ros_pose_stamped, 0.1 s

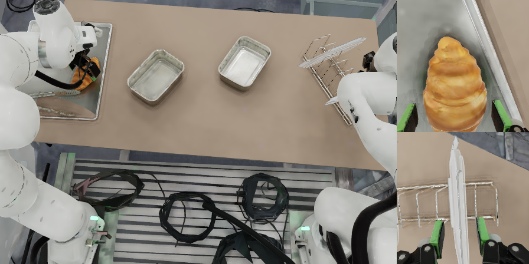R 408 -492 188, 29 -24 -93, -88 -45 -15, 36. L 487 424 22, 0 0 -100, -44 -90 0, 80. Camera -149 10 1114, 37 1 -93, 5 -100 1
right_pose: {position: {x: 0.4083, y: -0.4924, z: 0.1883}, orientation: {x: 0.831, y: -0.523, z: 0.187, w: 0.025}}
right_gripper: {position: 0.0365}
left_pose: {position: {x: 0.4873, y: 0.4242, z: 0.0217}, orientation: {x: -0.974, y: 0.225, z: 0.000, w: 0.001}}
left_gripper: {position: 0.0802}

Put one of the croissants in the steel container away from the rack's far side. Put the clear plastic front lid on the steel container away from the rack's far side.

right_pose: {position: {x: 0.4100, y: -0.4934, z: 0.1845}, orientation: {x: 0.831, y: -0.523, z: 0.188, w: 0.025}}
right_gripper: {position: 0.0358}
left_pose: {position: {x: 0.4873, y: 0.4232, z: 0.0163}, orientation: {x: -0.974, y: 0.225, z: -0.002, w: 0.000}}
